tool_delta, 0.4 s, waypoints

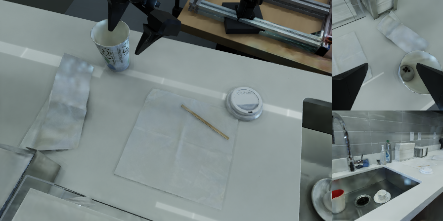R -79 376 366, -45 78 -43, -69 1 73, 85. Camera 516, 1 89 46, 100 -2 0

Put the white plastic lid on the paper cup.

R432365489520497474501
